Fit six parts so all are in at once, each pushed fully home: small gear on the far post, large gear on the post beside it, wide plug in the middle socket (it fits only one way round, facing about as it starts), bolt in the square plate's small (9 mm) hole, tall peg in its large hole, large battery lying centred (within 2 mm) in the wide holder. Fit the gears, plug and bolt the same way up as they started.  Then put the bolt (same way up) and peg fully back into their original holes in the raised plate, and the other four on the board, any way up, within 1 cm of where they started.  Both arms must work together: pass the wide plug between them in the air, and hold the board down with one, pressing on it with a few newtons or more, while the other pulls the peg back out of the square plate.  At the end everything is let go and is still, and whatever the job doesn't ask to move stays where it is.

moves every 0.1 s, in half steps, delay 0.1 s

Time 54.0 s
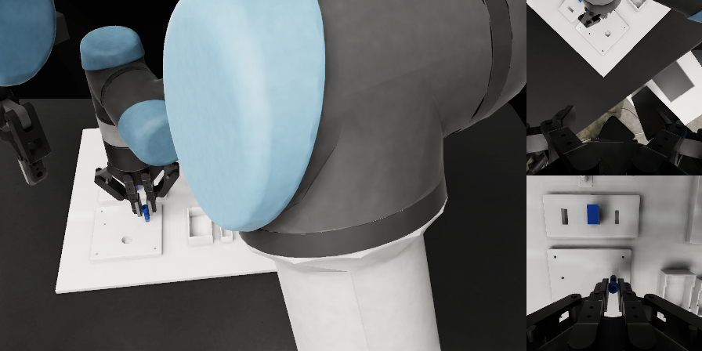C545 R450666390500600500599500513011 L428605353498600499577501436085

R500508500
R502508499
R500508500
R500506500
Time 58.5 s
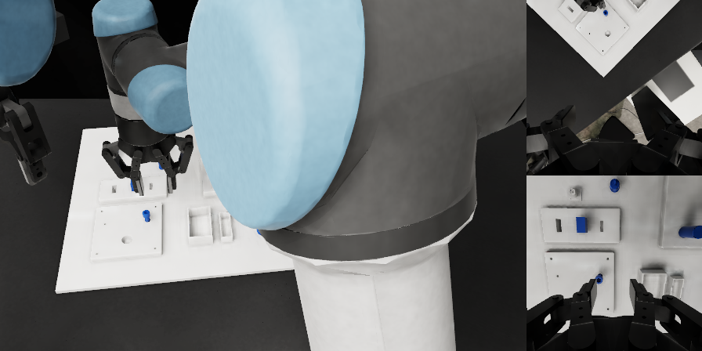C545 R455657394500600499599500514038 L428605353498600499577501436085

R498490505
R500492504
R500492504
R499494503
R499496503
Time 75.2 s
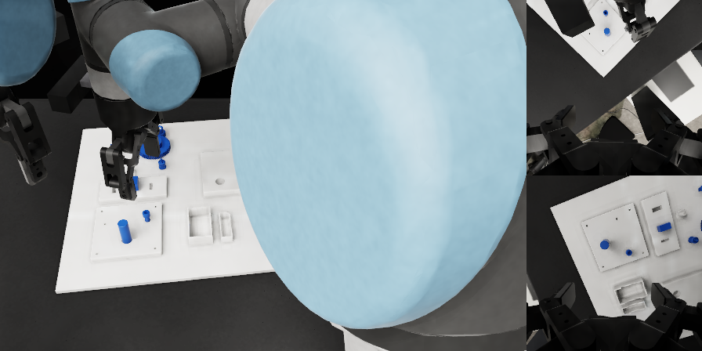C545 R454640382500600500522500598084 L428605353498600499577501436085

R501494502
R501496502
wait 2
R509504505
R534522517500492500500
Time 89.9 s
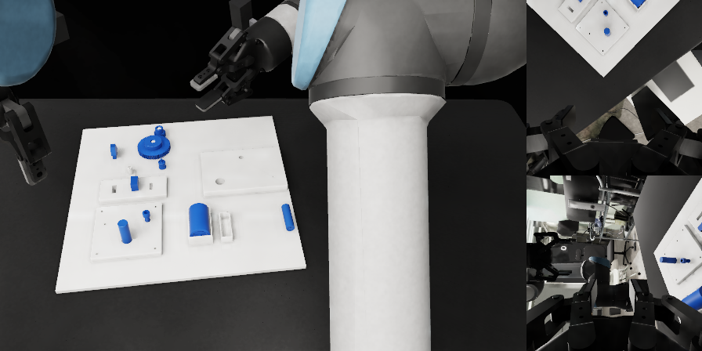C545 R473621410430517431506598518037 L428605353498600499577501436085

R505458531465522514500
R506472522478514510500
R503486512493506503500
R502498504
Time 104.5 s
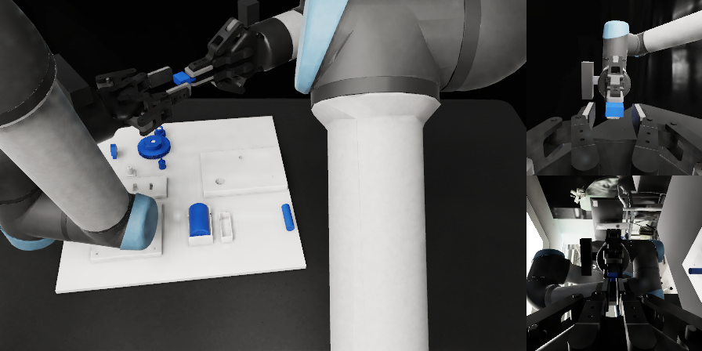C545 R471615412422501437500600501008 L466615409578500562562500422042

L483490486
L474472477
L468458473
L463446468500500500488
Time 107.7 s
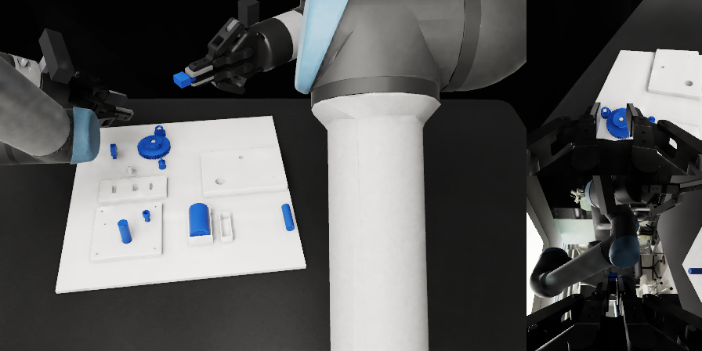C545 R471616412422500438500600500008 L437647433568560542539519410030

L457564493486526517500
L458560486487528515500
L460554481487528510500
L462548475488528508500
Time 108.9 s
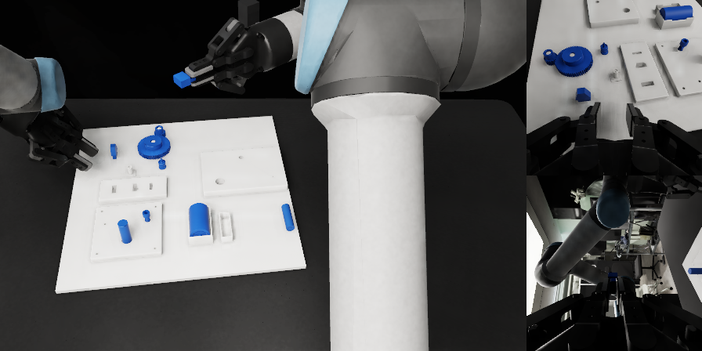C545 R471616412422500438500600500008 L420667422569572496492502400030

L492506486497508497500
L494506492497506499500
L494506496
L497506499
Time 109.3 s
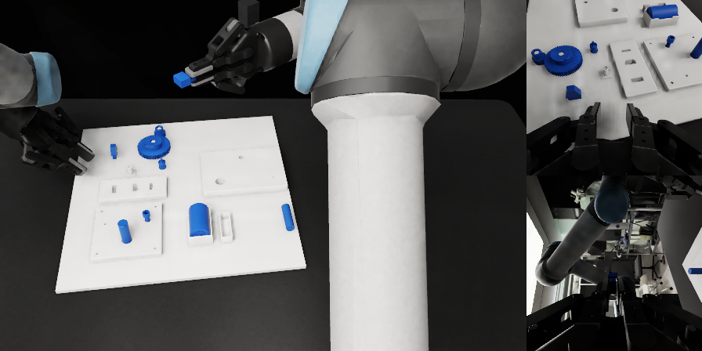C545 R471616412422500438500600500008 L418667419570571491487500401030

L498504501
L498504501
L497504499
hold
hold
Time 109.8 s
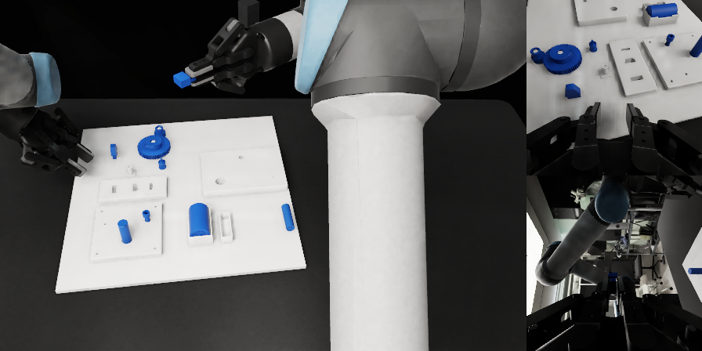C545 R471616412422500438500600500008 L418668419570571491487500401030

hold
R500502500
R503508497500496496491
R505518491503492492491
R508528483505488487491
R508536479507484481491
R510544478507482477491
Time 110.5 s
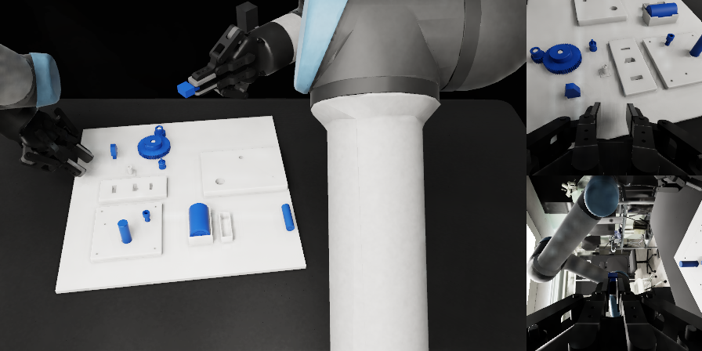C545 R473620411425506434506600502008 L418668419570571491487500401030

R512552479509480472491
R518560481514480467491
R520564486517482461491
R524570495520484458491
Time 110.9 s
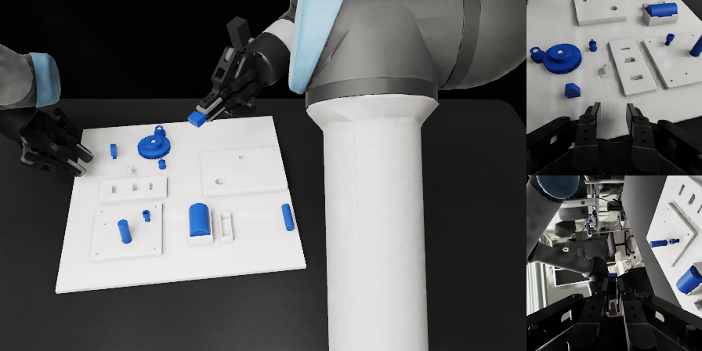C545 R476631408437524426524597511008 L418668419570571491487500401030

R524574504522488452491
R527576516525492449491
R528572527529496447491
R531568539532502446491
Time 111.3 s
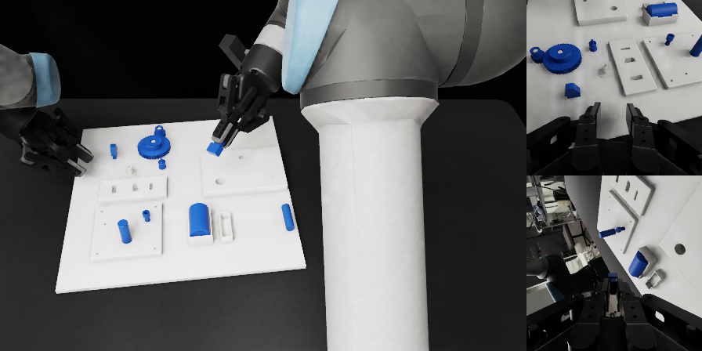C545 R481646410453551428550582526008 L418668419570571491487500401030

R531562548535508447491
R528552557538514448491
R527540564539518451491
R525530570543524454491
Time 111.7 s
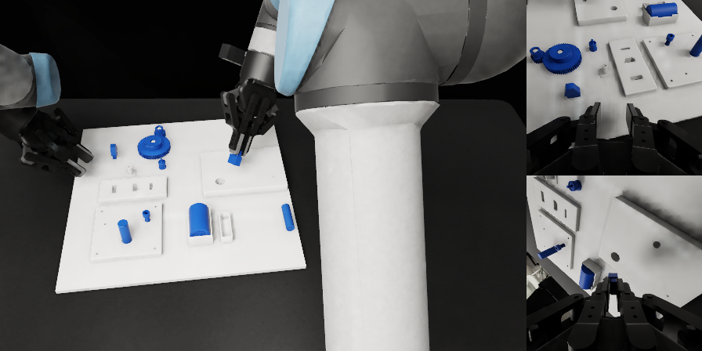C545 R488658419472578444576553537008 L418668419570571491487500401030

R524518571543526458491
R521506570542528463491
R517496567540530468491
R516490563539530475491
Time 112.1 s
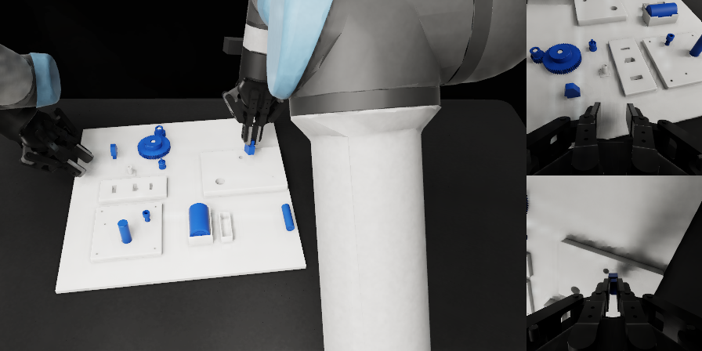C545 R493662433488595471592522532008 L418668419570571491487500401030

R512484556535528480491
R510480546530524484491
R505480535525520488491
R503482525519514493491
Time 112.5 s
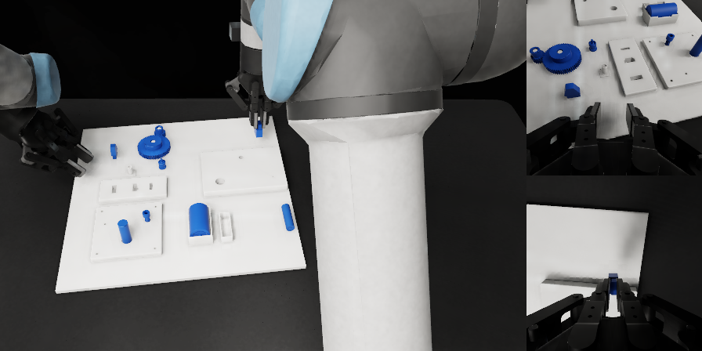C545 R496661443498600493598504518008 L418668419570571491487500401030

R500486515512508497491
R498488505506504499491
R496490500
R496492500
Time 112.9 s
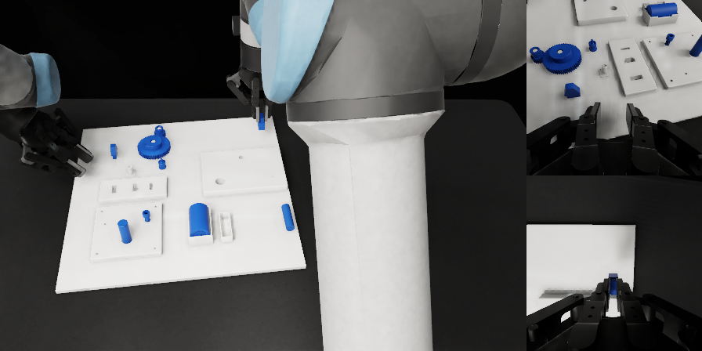C545 R497660445500600500599500513008 L418668419570571491487500401030

R496492500
R496492500
R496494500
R497498499
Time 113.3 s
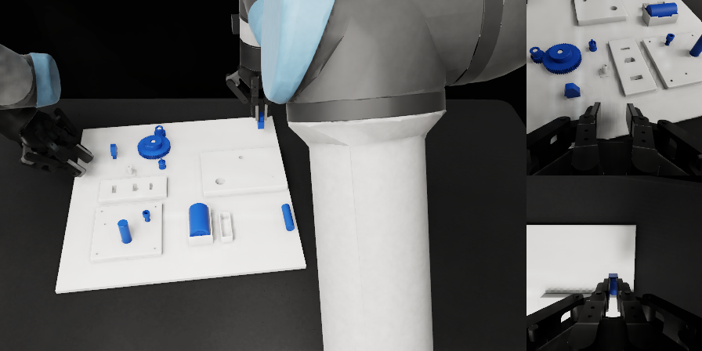C545 R496659445500600500599500513008 L418668419570571491487500401030

hold
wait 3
R498516501
R498546501
R498558501
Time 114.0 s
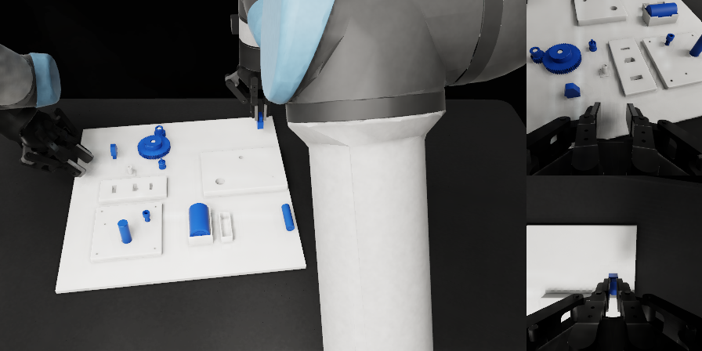C545 R496660445499600501599500513008 L418668419570571491487500401030

R500542500
R499518498
R499508498
R499508498
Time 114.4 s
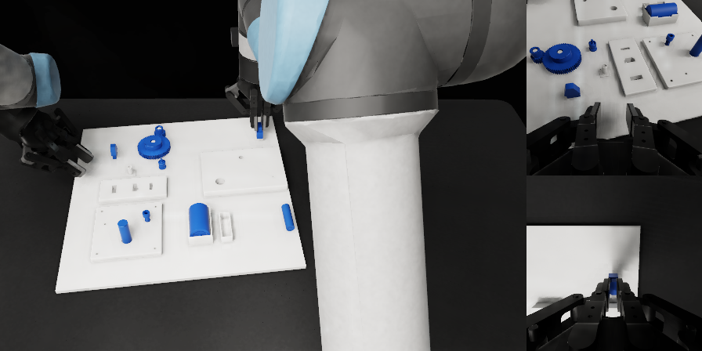C545 R496666446499600501599500513008 L418668419570571491487500401030

R502506499
R502506499
R500504500
hold
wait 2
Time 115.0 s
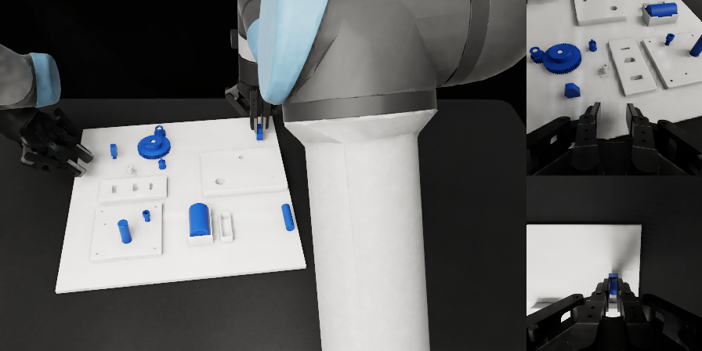C545 R496667445500600500599500513008 L418668419570571491487500401030

hold
R500502500
R500502500
R500504500
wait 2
R502504499
R502504499
R500504500
R500504500
R500504500
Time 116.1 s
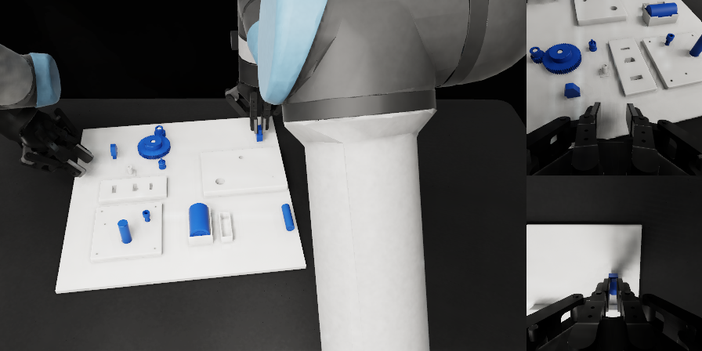C545 R496667445500600500599500513008 L418668419570571491487500401030

R500504500
hold
hold
R500502500
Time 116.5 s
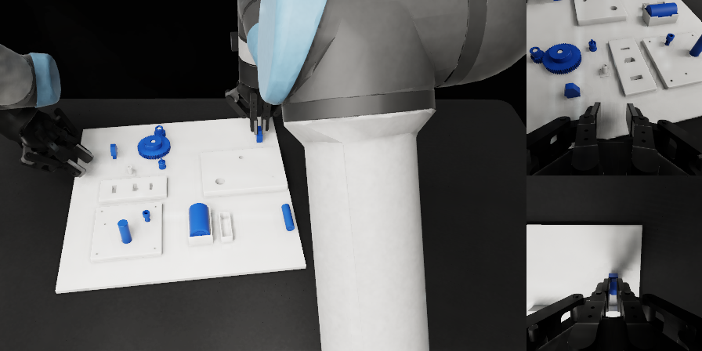C545 R496668446500600500599500513008 L418668419570571491487500401030

R500504500
R500504500
R500500500
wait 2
R500498500
hold
R500498500500500500529
R501498502500500500529
R501492502500500500529
R501488502500500500517
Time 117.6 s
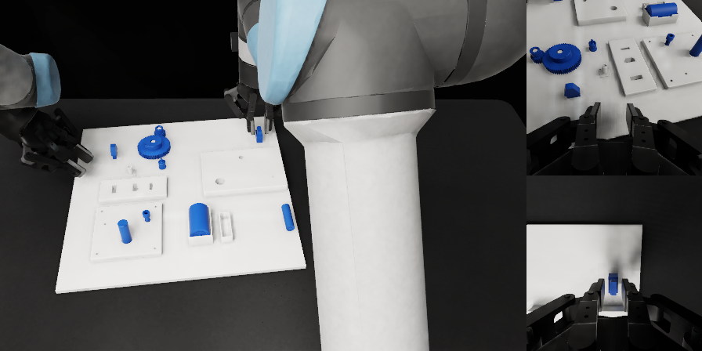C545 R496668446500600500599500513027 L418668419570571491487500401030

R499474503
R499462503
R495454498
R489456490
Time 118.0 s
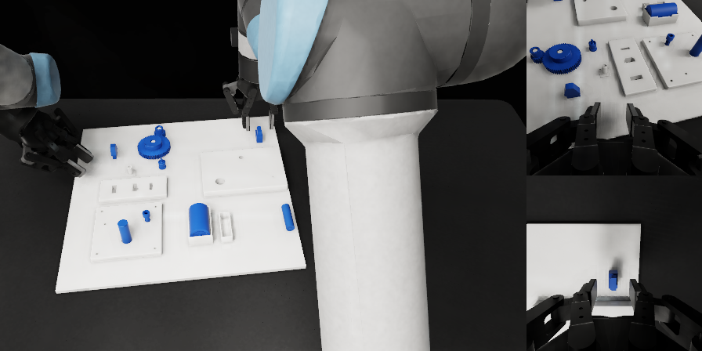C545 R496665445500600499599500513037 L418668419570571491487500401030

R490468493
R495482498
R496492502
R496492502
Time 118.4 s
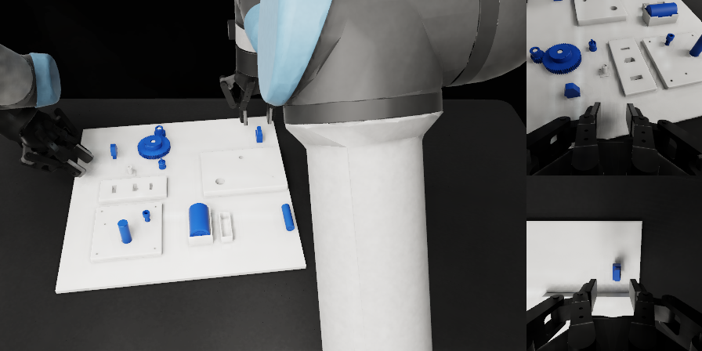C545 R495661444500600500599500513037 L418668419570571491487500401030

R498492501
R499492503
R499494503
R498496501
hold
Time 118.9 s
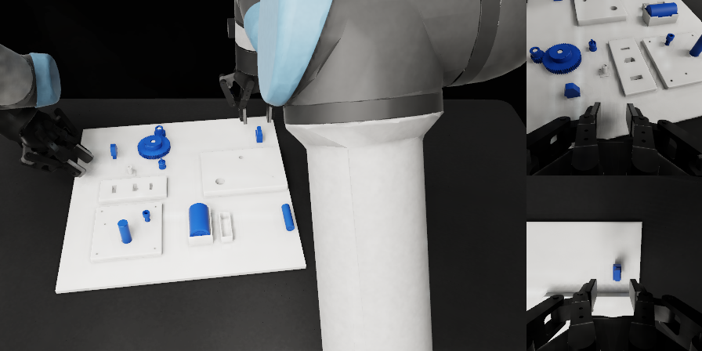C545 R495660444500600500599500513037 L418668419570571491487500401030

hold
hold
hold
L501504502500500500470
L501506502500500500470
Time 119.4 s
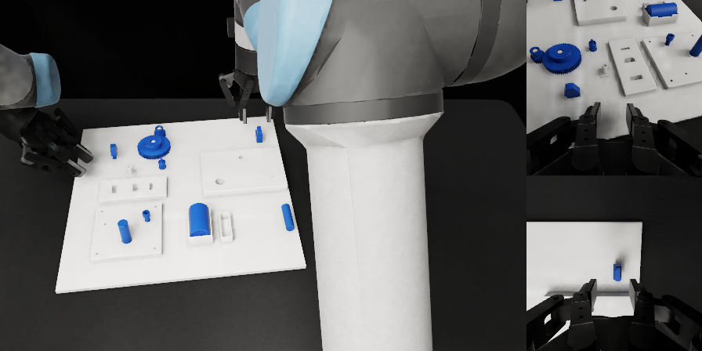C545 R495660444500600500599500513037 L418668419570571491487500401030

L501508502500500500471
L501506502500500500486
L501506502
hold
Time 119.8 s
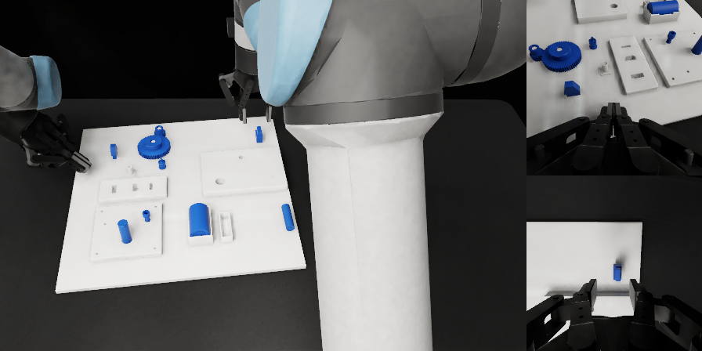C545 R495660444500600500599500513037 L418669419570571491487500401001

L500504500
L500504500
L500506500
L500506500
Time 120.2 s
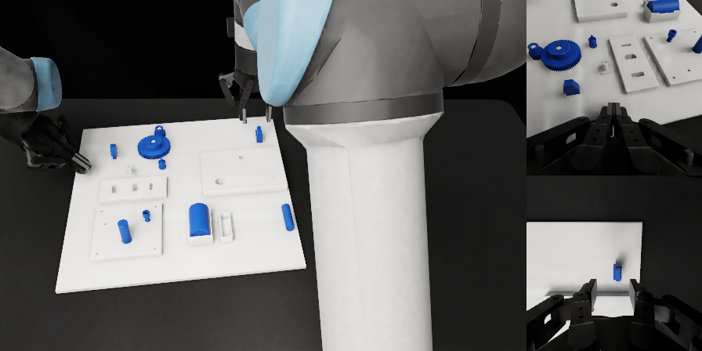C545 R495660444500600500599500513037 L418670419570571491487500401001

L500506500
L500506500
L500504500
L500504500
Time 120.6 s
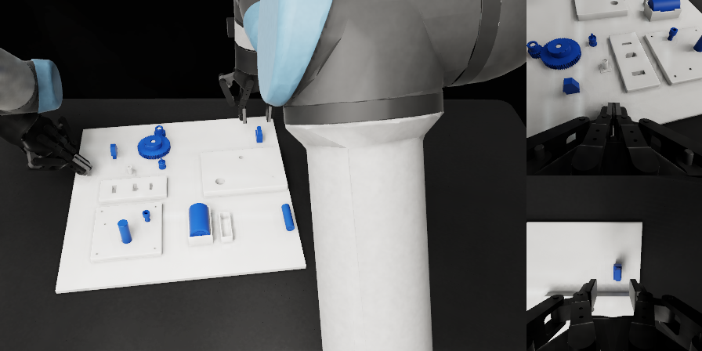C545 R494660444500600500599500513037 L418671419570571491487500401001

hold
L500504500
hold
L502504499
L502504499
L500504500
L500504500
L502504499
L502504499
L500504500
L500504500
L502504499
L502504499
L500504500
L500504500
R470500478 L502504499
R393498415 L502504499
R309496328 L500504500
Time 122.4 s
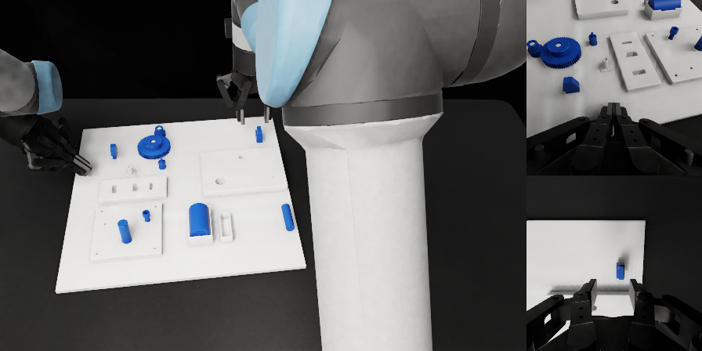C545 R491660441500600500599500513037 L418671419570571491487500401001

R353496361 L500504500
R347496324 L502504499
R344498285 L502504499
R369498314 L500504500
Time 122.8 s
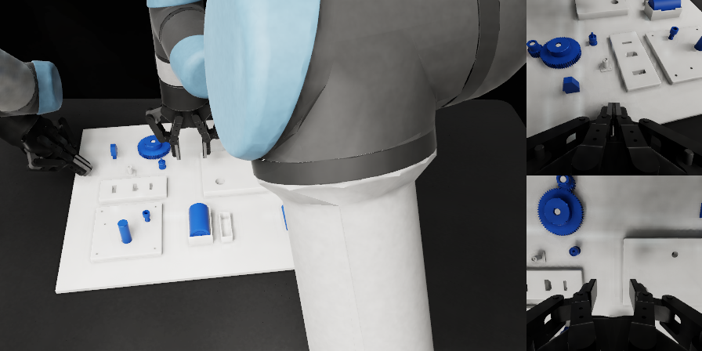C545 R461660411500600500599500513037 L418671419570571491487500401001

R411500345 L500504500
R446502391 L502504499
R457500410 L502504499
R489498481 L500504500
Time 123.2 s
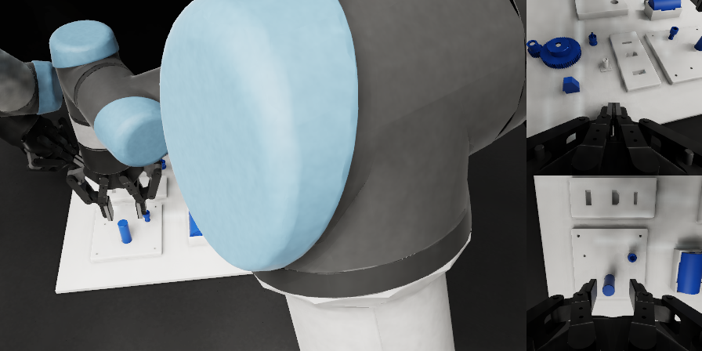C545 R444660381500600500599500513037 L418671419570571491487500401001

L500504500
L502504499
L502504499
L500504500
L500504500
L502504499
L502504499
R501514502 L500504500
R501538502 L500504500
R503548501 L502504499
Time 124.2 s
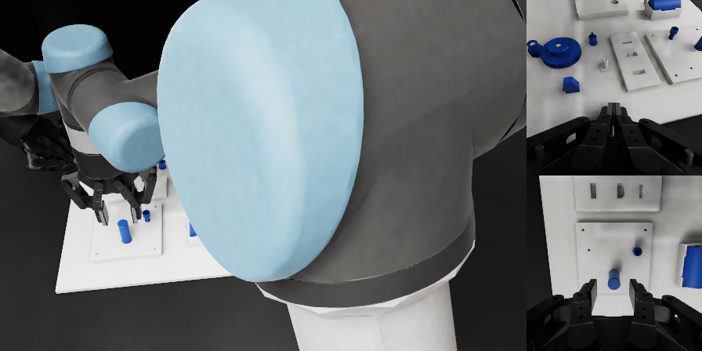C545 R443660380499600501599500513037 L418671419570571491487500401001

R502532499 L502504499
R502512499 L500504500
R502504499 L500504500
R502504499 L502504499
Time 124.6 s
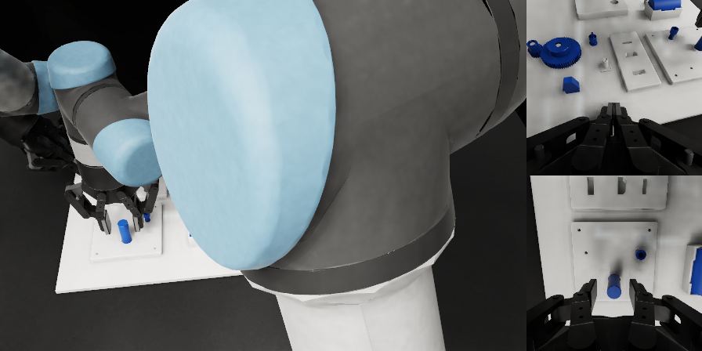C545 R443665381499600501599500513037 L418671419570571491487500401001

R502504499 L502504499
L500504500
L500504500
L502504499
L502504499
R502500499499500498462 L500504500
R502500499500500500462 L500504500
R500500500500500500465 L502504499
R498500501500500500481 L502504499
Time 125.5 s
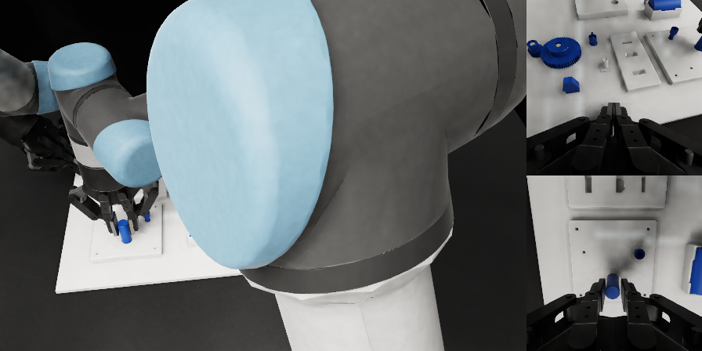C545 R443666380500600500599500513017 L418671419570571491487500401001

R498498501500500500485 L500504500
R498498501500500500485 L500504500
R498498501500500500485 L502504499
L502504499
L500504500
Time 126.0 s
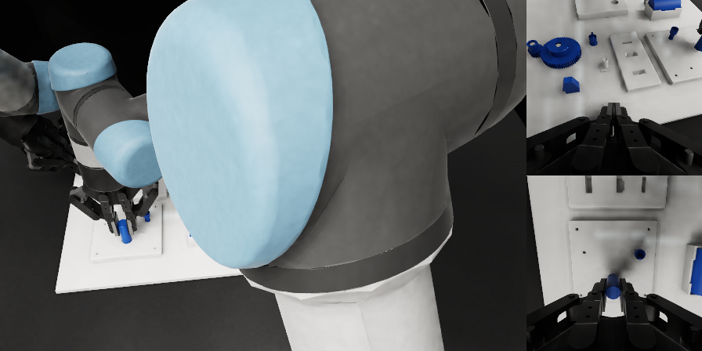C545 R443666380500600500599500513015 L418671419570571491487500401001

L500504500
L502504499
L502504499
L500504500
L500504500
L502504499
L502504499
L500504500
L500504500
L502504499
R498496501 L502504499
R496494502 L500504500
R496490502 L500504500
R496488502 L502504499
R498486501 L502504499
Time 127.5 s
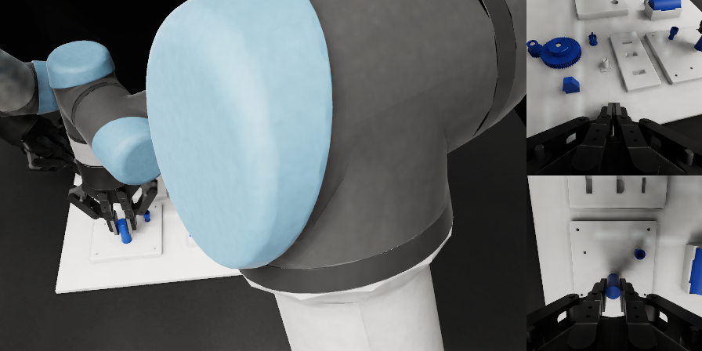C545 R443665381500600500599500513015 L418671419570571491487500401001

R498484501 L500504500
R496478502 L502504499
R497474503 L502504499
R498462501 L500504500
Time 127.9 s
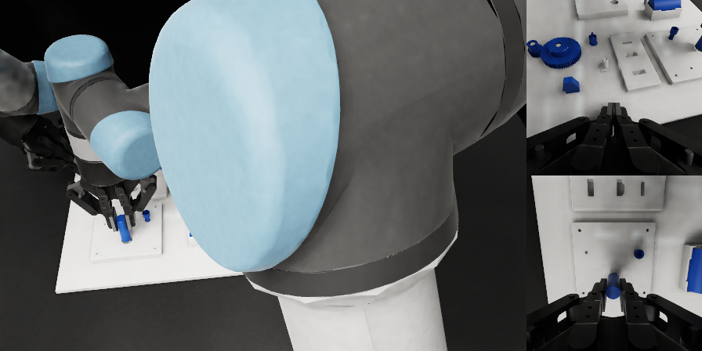C545 R443663381500600500599500513015 L418671419570571491487500401001

R500452500 L502504499
R506452504 L502504499
R511458510 L500504500
R510476508 L502504499
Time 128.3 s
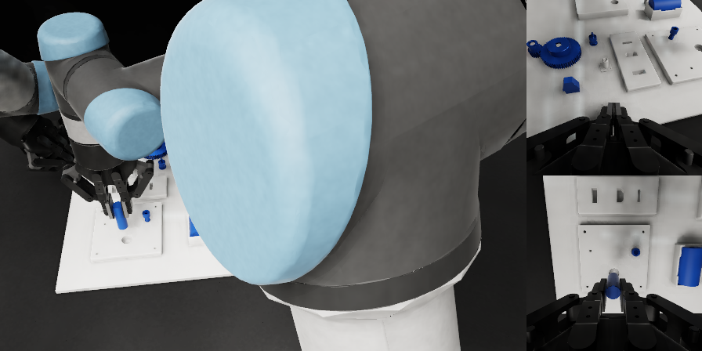C545 R443656381500600500599500513015 L418671419570571491487500401001

R506486504 L502504499
R503496501 L500504500
R503496501 L502504499
R503498501 L502504499
R504498498 L500504500
L502504499
L502504499
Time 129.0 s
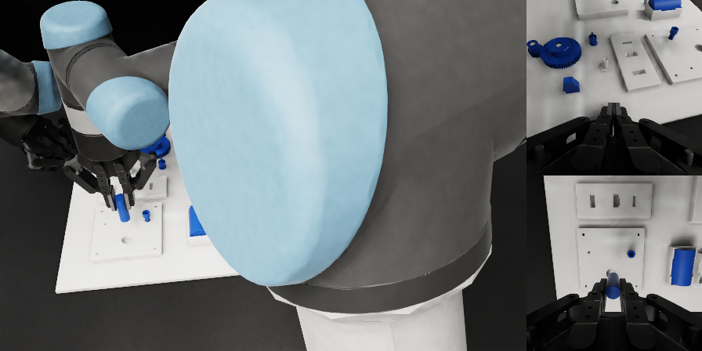C545 R444653382500600500599500513015 L418671419570571491487500401001

L500504500
L502504499
R540508543 L502504499
R629522632 L500504500
R720536701 L502504499
R666528642 L502504499
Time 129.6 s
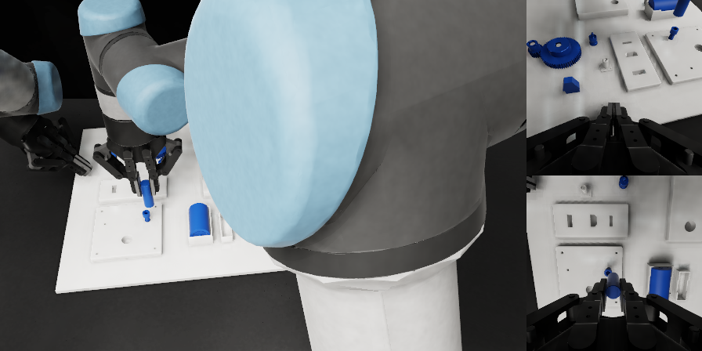C545 R458655396500600500599500513015 L418671419570571491487500401001

R619520586 L500504500
R545510530 L500504500
R535510524 L502504499
R500506500 L502504499
